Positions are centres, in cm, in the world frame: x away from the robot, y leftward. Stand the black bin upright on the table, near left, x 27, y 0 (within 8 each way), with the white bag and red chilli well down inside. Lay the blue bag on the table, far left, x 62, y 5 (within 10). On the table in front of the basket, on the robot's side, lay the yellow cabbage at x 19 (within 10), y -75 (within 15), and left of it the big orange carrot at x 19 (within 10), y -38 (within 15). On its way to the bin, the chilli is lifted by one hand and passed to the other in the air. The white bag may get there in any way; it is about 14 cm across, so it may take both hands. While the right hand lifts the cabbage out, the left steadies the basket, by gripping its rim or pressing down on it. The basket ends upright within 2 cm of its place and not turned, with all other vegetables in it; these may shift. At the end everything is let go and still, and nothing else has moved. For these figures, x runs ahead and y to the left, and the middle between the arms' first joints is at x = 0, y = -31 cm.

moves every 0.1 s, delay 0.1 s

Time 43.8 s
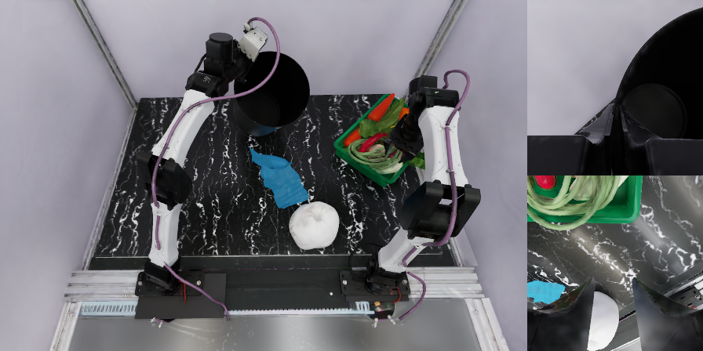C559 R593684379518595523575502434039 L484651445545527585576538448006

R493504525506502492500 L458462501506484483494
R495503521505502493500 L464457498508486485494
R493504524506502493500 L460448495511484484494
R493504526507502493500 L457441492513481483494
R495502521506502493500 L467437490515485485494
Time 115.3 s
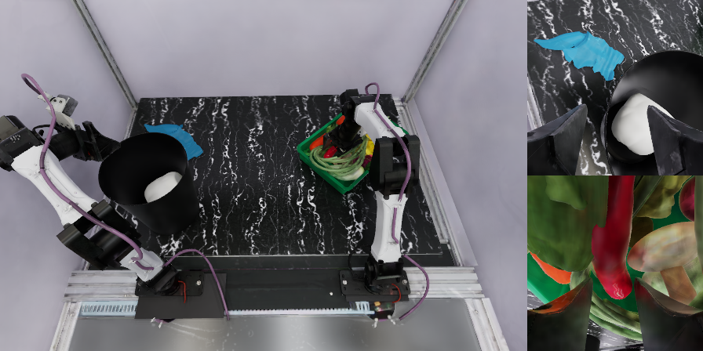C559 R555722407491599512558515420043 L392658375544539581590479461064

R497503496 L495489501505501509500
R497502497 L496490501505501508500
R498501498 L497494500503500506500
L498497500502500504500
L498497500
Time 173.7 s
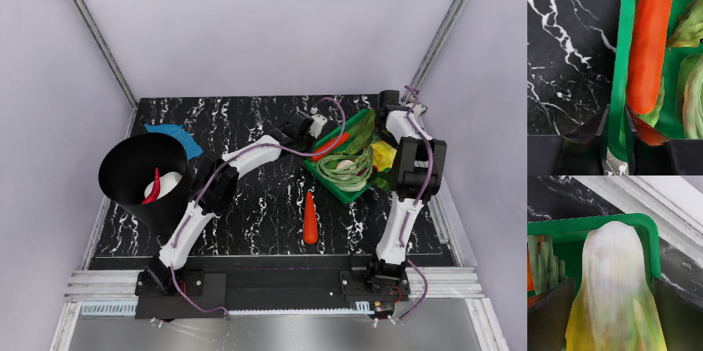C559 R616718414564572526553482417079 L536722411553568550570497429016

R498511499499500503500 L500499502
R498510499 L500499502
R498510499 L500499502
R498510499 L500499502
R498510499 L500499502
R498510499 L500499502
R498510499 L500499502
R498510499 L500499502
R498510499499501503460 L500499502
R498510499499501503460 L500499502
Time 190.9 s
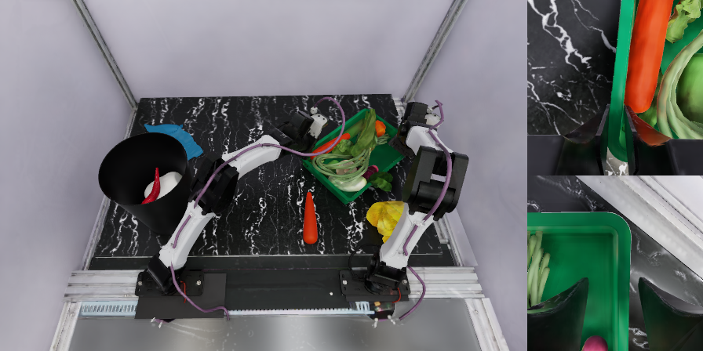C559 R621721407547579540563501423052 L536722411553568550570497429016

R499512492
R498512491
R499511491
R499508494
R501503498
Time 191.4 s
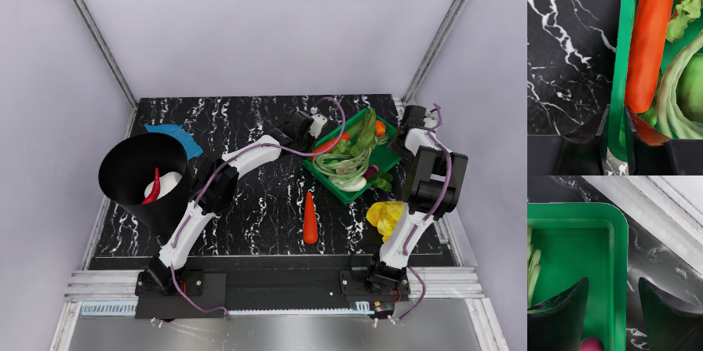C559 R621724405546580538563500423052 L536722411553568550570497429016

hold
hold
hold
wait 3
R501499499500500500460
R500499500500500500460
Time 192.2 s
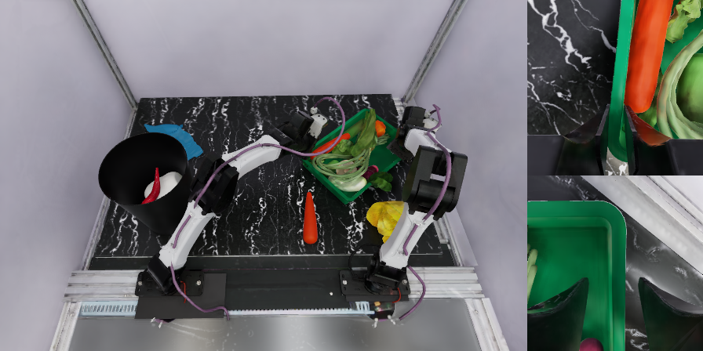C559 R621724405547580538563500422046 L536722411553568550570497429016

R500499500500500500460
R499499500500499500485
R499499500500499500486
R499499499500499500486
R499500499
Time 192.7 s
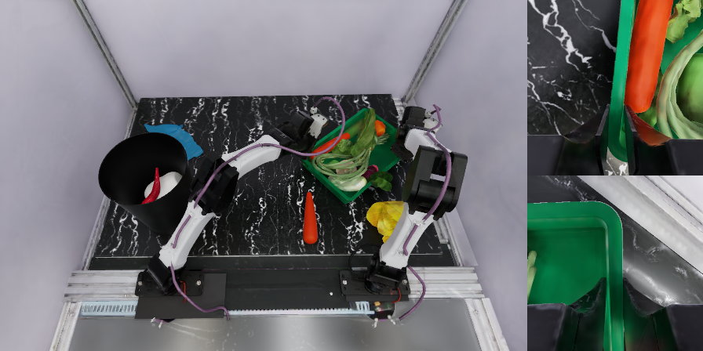C559 R621724405547580538562501421014 L536722411553568550571497429016

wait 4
R499499505500498500490 L501500503
R499499512499497500490 L501500506
R499499518499496500490 L501499509
R499498523499495500490 L500499512
R499498525499494499490 L500499513
R500498523498495499490 L502498512
R501498521498495499490 L503498511
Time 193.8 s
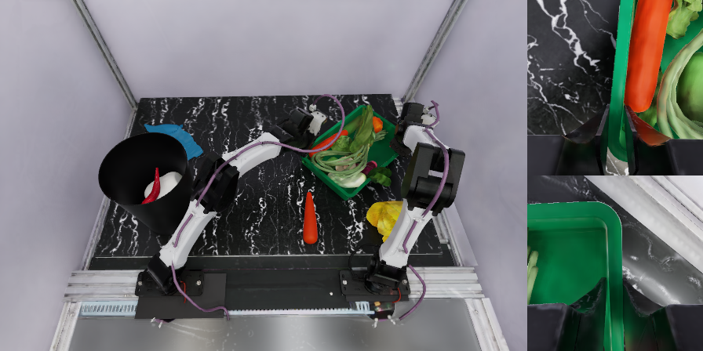C559 R620724412545579541564503423014 L535722414551569551573497431016

R502498519498495499490 L504498509501503499490
R503498515497496498490 L504498507501504499490
R503498510497496498490 L505498504501504499490
R504498509497497498490 L505498504501505498490
R504498509497497498490 L506498504501505498490
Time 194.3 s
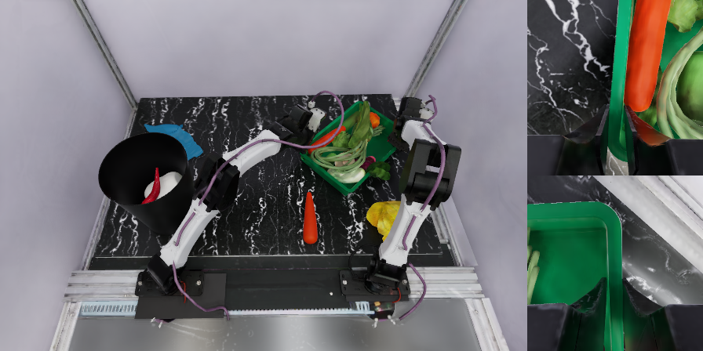C559 R620724417544579543566504425014 L535722417550570552574498432016

R504498511497496498490 L506497505501505498490
R504498512497496498490 L506497505501505498490
R504498509497497498490 L506498503501506498490
R504498505497497498490 L506498502501506498490
R505498503497497498490 L506497500501506498490
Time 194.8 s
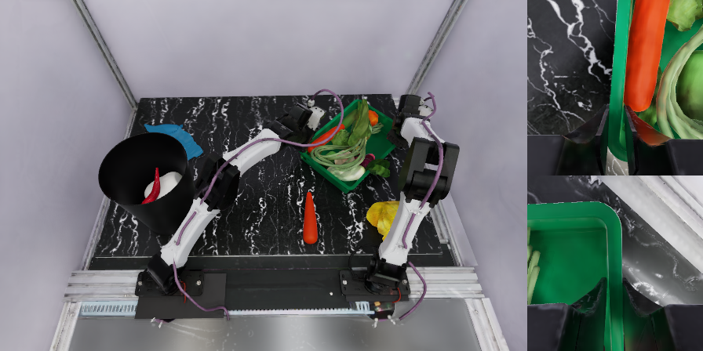C559 R619724420543579543567504426014 L534722418549570552574498433016

R505498502497498497490 L507497500501506498490
R505498502497498497490 L507497500501506498490
R505498502497498498490 L507497500501506498490
R505498501497498498490 L506498500501506498490
R505499499497498498490 L506498499501506499490
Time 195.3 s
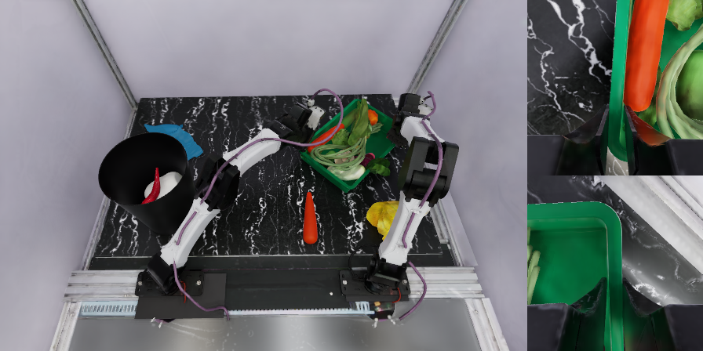C559 R619724421543579543568503427014 L534722419550570552574497433016

R503500498497498498490 L506498499502505499490
R503501497498499498490 L505498499502504500490
R503501497 L505498499502503500490
R503502497 L504498499
R503502497 L504498499
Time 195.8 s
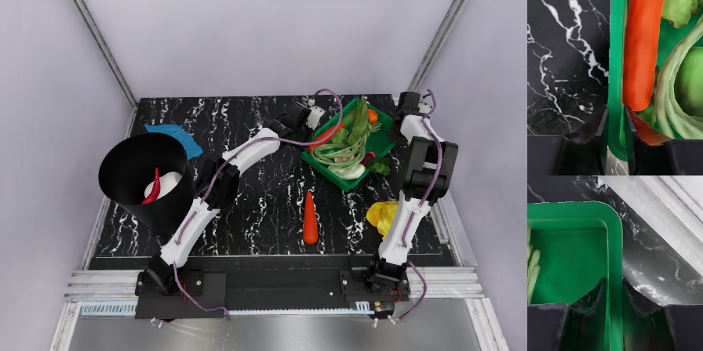C559 R619723421542579543569503428014 L535722419551569551572498430016

R503501497 L504498499
R503501497 L504498499
R502502497 L504498499
R502502497 L504498499
R502502497 L504498499
R502502497 L503498500
R502501497 L502498501
R502502497 L501498501
R502502497 L502498501
R502501497 L501498501
R502501497 L502498501
R502501497 L501498501
R502501497 L501498501
R502502497 L501498501
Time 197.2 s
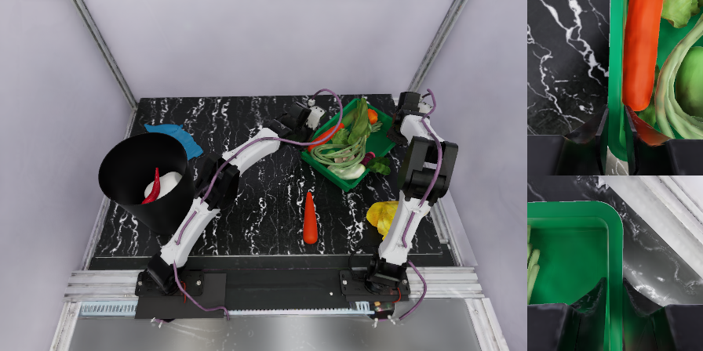C559 R619723421542579544570502429014 L535722419552569551571498430016

R502502497 L501498501
R502501497 L501498501
R502501497 L501498501
R502501498
R501501498
R501500498
R501500498
R502501495 L502499498
R503501493 L503500495
R503501490 L503501493
R503500491 L503501492
R503500492 L502501492
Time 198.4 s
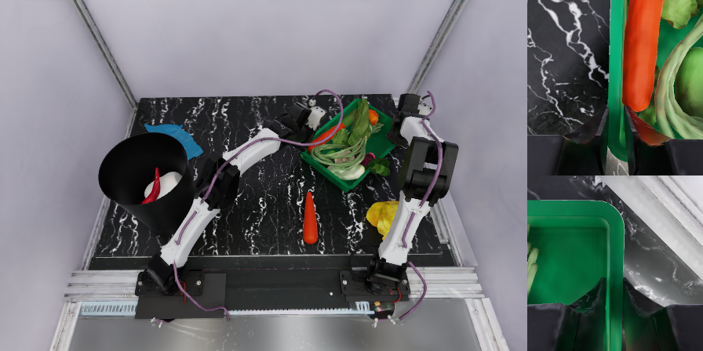C559 R620724420543579544570501429015 L535722420552568551570500429016

R501500494 L501502491497498499490
R501500495 L500502491497498499490
R500500495 L500502490497497499490
R500500495 L500502491496497500490
R500500495 L499502491496497500490
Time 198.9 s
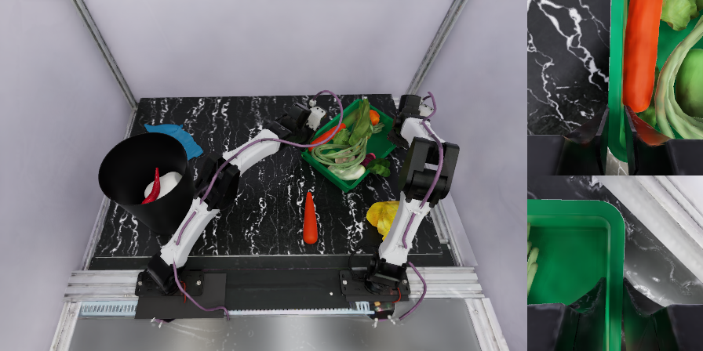C559 R620724420543579544570501429015 L536722420553567552570500428016

R500500495 L499502490495498500490
R500500495 L499502490495497500490
R500500496 L499503490495497500490
R500500497 L499503491495497500490
R499500498 L498503491495497500490
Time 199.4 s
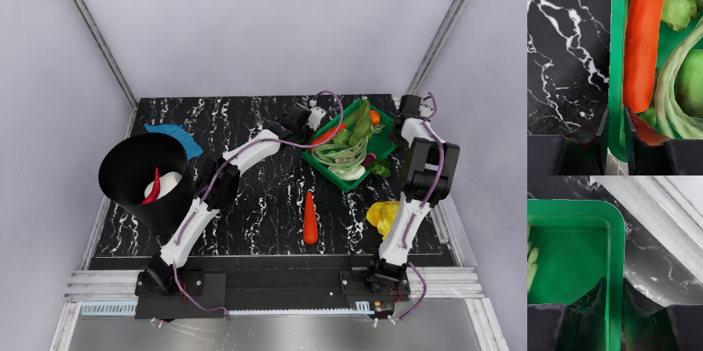C559 R621724419544579544570501428015 L536722420553566553570500429015

L498503492495498501490
L498503492495498501490
L498503493496498501490
L498502494496499500490
L498502494497499500490
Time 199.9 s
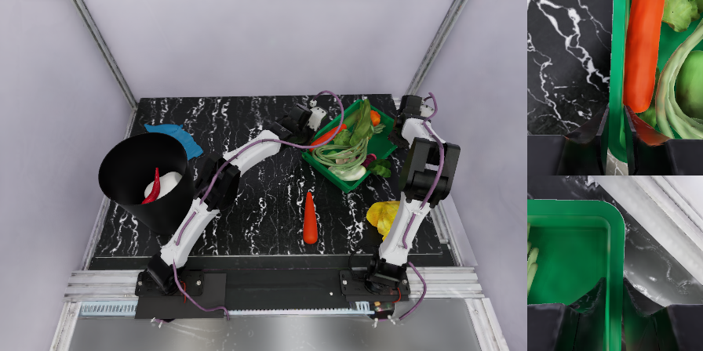C559 R621724419544579543570501428015 L536722419553566553571500430015

L498502495497500500490
L498501495
R498499501 L498501497
R498499501 L498501497
R498499502 L498501497
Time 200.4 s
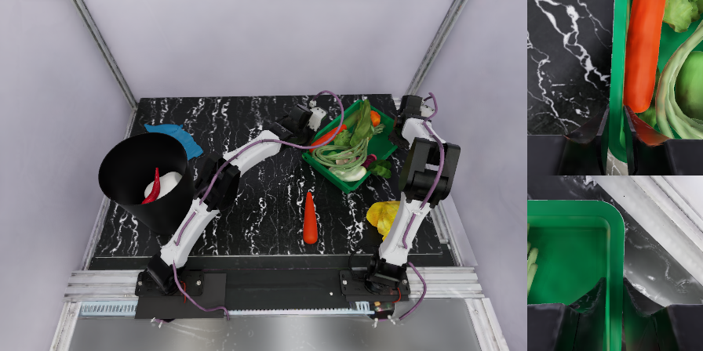C559 R621724419544579543570500428015 L536722419553567553572499430015

R498499502 L498501498
R498499502 L498501499
R498499502 L498501499
R499499503 L498501499
R499499503
R499499503
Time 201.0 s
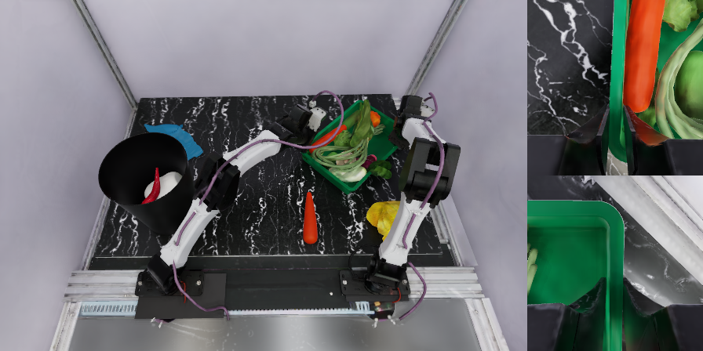C559 R621724418544579542569500428015 L536722418553567552572498430015

R499499503
R499499503
R499499503
R499499503
R499499503
R499500503501500501540 L499501501500500501522
R499500502501500501540 L499501501500500501522
R498500503501500501540 L499501502500500501520
R496497513507500503509 L502496507503499499500
R495487516509500504505 L503484511506498496500
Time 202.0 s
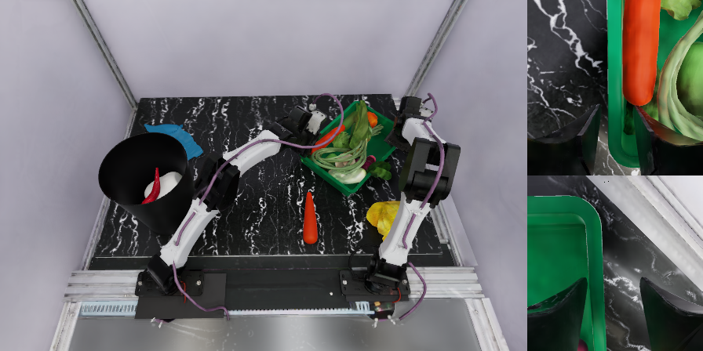C559 R622725414546581536570493429056 L535724415552571547570496429035

R495478516509500504500 L503475511508498494500
R495469516508500504500 L503466510510498493500
R495460516508500504500 L503457510511498491500
R493448512508500504500 L503439510514498488500
R491441506507500504500 L503422511518498484500
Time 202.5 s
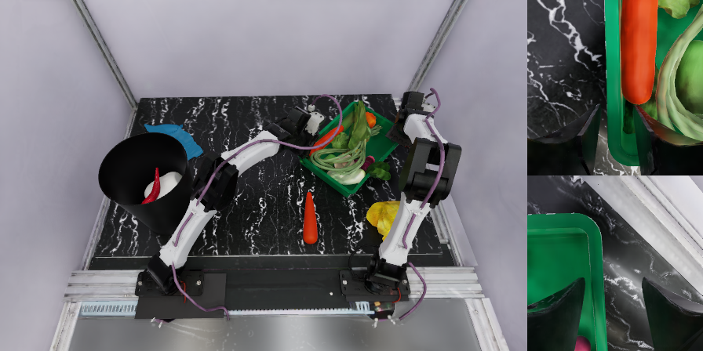C559 R623718417546580538570493428059 L533724413552572547570496429035

R490451503506500504500 L506423514518497484500
R490461503507500504500 L511427519518497484500
R488450501508500504500 L513414521521498480500
R488457502508500504500 L512424521520497481500
R489459506509500503500 L512427521519498482500
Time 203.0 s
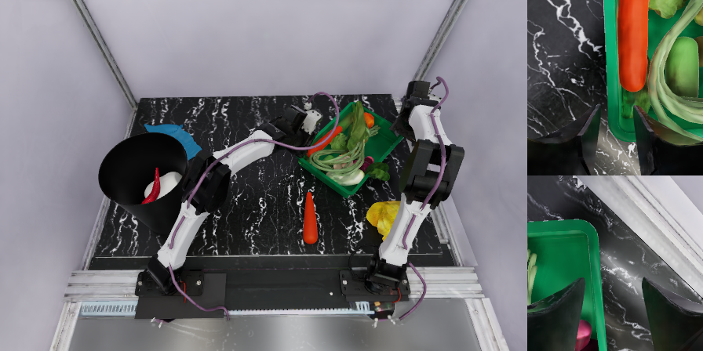C559 R622710415546581536569492428059 L530717410553570548570496429035

R490468507509500503500 L518426524519498482500
R490475507508500503500 L518432525518498483500
R489457505509500503500 L514416520521498480500
R490457506509500503500 L514416520521498480500
R491460507509500503500 L513421520520498481500
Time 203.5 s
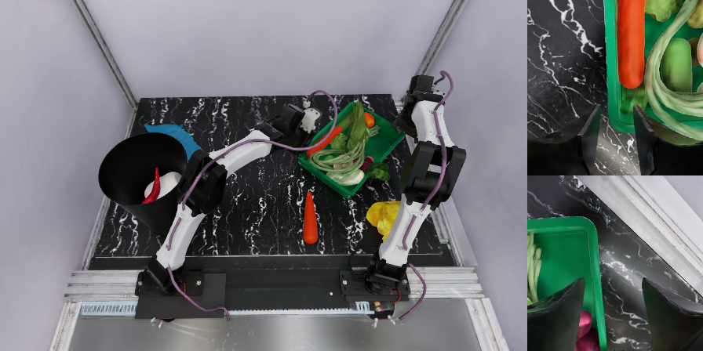C559 R622704415546581536569493428059 L530712409555567550570497428035

R490474505508499503500 L514433521517498483500
R490486503505499503500 L513452519514498486500
R490490504504499503500 L512463517512498488500
R491490504505499503500 L512463517511498488500
R492490505505499502500 L511465516511498489500
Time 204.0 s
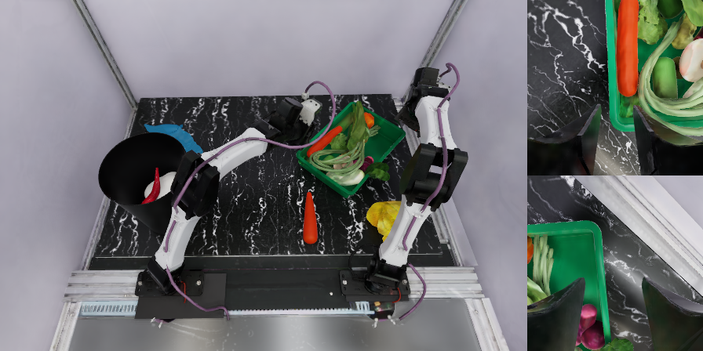C559 R621698415545581538568496427059 L531702410559559555570497428035

R494490505505499501500 L509468514510498490500
R497492504504499501500 L508471512508498491500
R500497503 L506475510507498493500
R502501503 L504481508505499495500
R503503502 L503488505503499497500
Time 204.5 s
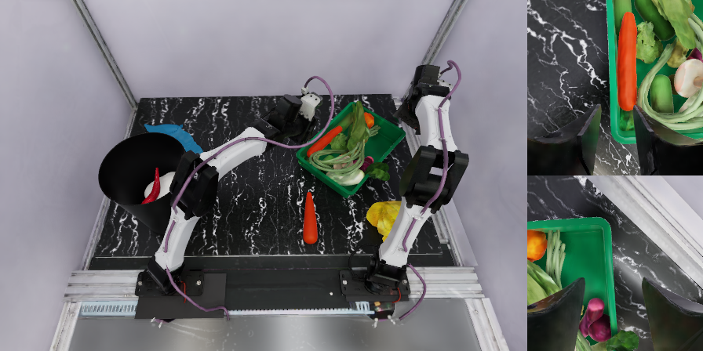C559 R619695416543580542569500428059 L533696413563551559570497429035

R503503502 L502493503
R503503502 L501496502
R502503501 L501497501
R501504500
R500504499
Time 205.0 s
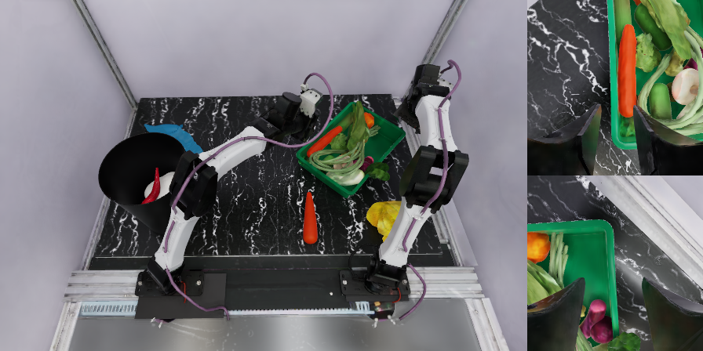C559 R619694417543579543570501428059 L534693414564548561570497429035

R500504499 L500503499
R500504499 L500503499
R500504499 L500504499
R500504499 L500504499
R501504499 L500505499
R501504499 L500505499
R500504499 L500504499
R500504499 L496507484496501505465
R500504499 L493510469493501508465
R500504499 L490511461491500511477
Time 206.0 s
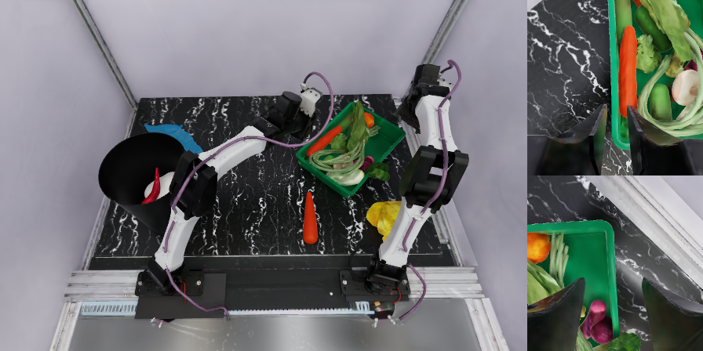C559 R619694417543579543570502428059 L533693414563549561571497429011

R500503499 L489510450489501512500
R500503500 L490511444488501514500
R501502500 L488517446487501514500
R500502500 L485529448485500517500
R500502500 L483539449483499519500
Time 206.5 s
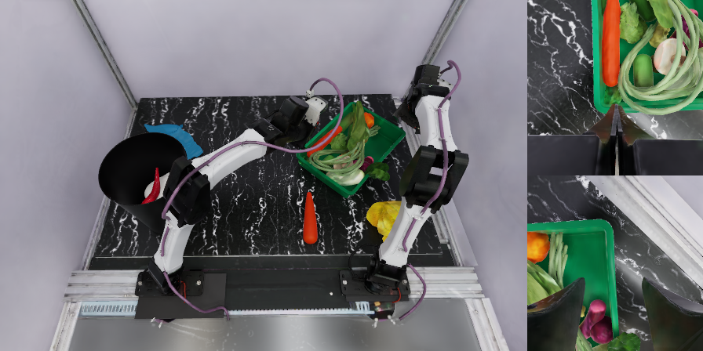C559 R619695417543579543570501428059 L532691398557561555570499428000

R500502500 L483540457484499518500
R501502500 L487547466484499518500
R501502500 L492552476484500518500
L496559488485499517500
L499565493485500516500
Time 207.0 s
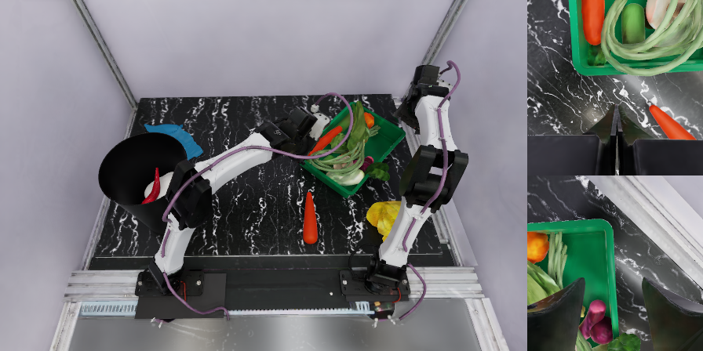C559 R619696417543580543570501428059 L530700389546576545571499429000

L497560491487500514500
L496552491489500512500
L498540493492501508500
L501534495494501506500
L500532495495501505500
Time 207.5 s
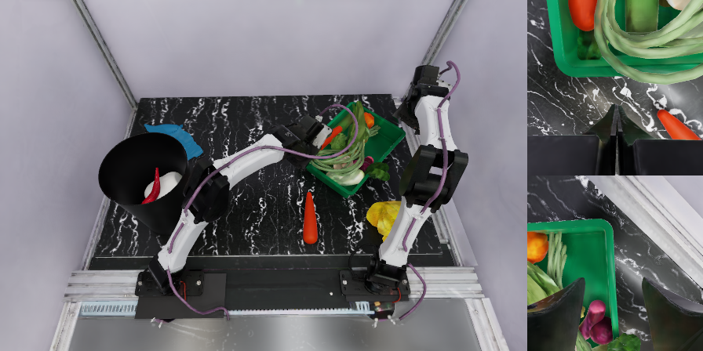C559 R619696417543580542570501428059 L530714389538584538571500430000

L500532494495501505500
L500531495496501504500
L500531495496501504500
L501532496496501503500
L500535496496501503500
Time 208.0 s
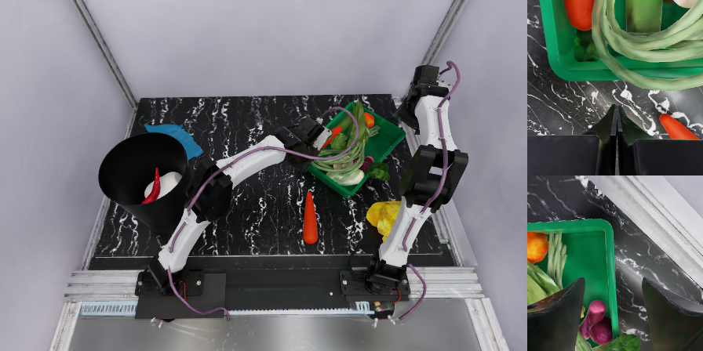C559 R619696417543580542570501428059 L530716389537585537571500430000

L500537495496501504500
L499536494496501504500
L498535494495501504500
L497533493495501505500
L497531492495501505500
